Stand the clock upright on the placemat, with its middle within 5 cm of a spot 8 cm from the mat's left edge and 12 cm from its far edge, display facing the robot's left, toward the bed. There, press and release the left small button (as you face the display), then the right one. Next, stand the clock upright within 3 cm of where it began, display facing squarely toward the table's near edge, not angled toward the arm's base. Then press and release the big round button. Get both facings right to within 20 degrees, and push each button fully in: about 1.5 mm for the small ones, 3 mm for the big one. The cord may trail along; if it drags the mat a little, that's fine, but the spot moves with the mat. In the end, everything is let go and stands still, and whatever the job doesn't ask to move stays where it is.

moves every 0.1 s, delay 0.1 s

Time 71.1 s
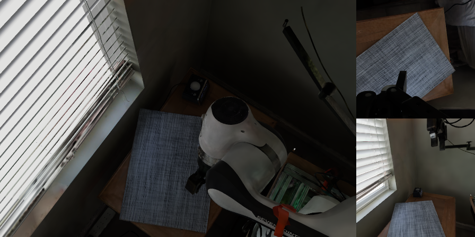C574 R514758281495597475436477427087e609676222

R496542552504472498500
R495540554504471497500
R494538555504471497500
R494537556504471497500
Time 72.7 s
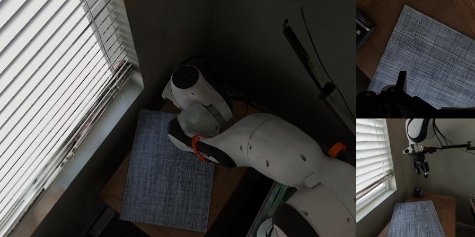C574 R513806337515599499536494407087e559672259

R498539560505471497500
R498539560505471497500
R497540560505471498500
R495541558505471498500
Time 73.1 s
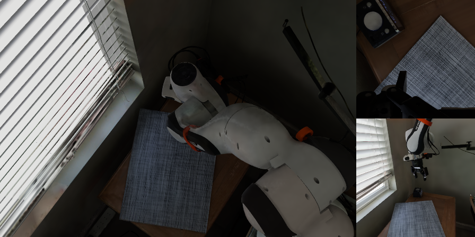C574 R513817352516598509560497420087e548679268

R495541557505472498500
R494540552505472499500
R494539549505472499500
R495538543504476499500
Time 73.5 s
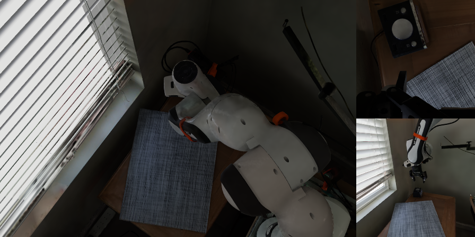C574 R513829366514598517579499439087e541687278

R496537538503480499500
R497536531502483500500
R497536527501485500500
R497525520501489500500
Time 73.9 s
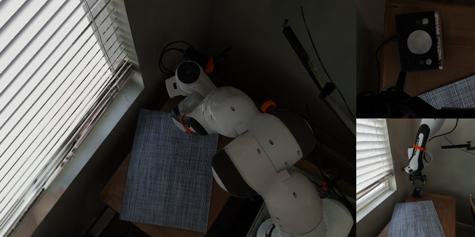C574 R513839373512597520588499452087e538694285

R496514515501493501500
R494505511501495501500
R494499509501496501500
R495497508501497501500
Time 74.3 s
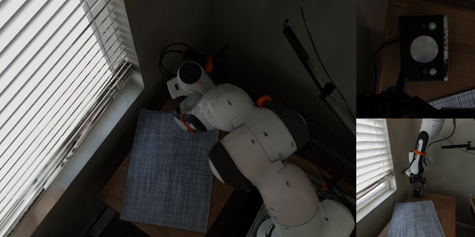C574 R513845375511597521590499457087e538699290

R496497507
R498498506
R499499504
hold
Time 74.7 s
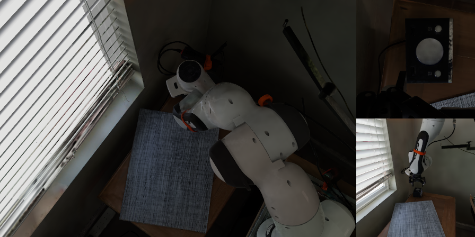C574 R512844377510597521591500459087e538699290

hold
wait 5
R497503502
R493504505
R490506507
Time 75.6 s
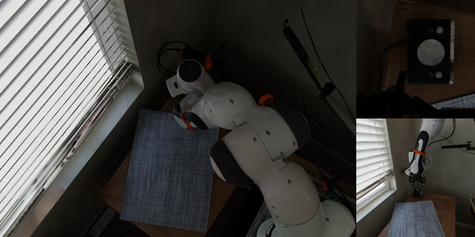C574 R512844377509597522591500460087e538700291

R488507509
R493515510
R498522511
R503528511
